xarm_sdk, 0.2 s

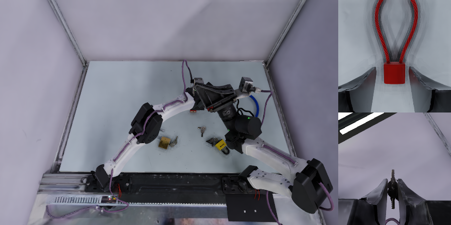R 213 -62 453, 46 53 71, 85 -4 -52, 14. L 406 -91 36, 62 3 -78, 1 -100 -3, 46. Camera -186 26 966, 51 1 -86, 1 -100 0
right.set_servo_cartesian([213.1, -62.0, 453.4, -36.1, -28.1, -73.5])
right.set_gripper_position(139)
left.set_servo_cartesian([405.9, -91.5, 35.7, -177.9, -38.6, -0.9])
left.set_gripper_position(457)

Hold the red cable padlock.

right.set_gripper_position(0)
left.set_servo_cartesian([407.0, -94.9, 25.5, -178.9, -39.2, -1.3])
left.set_gripper_position(451)
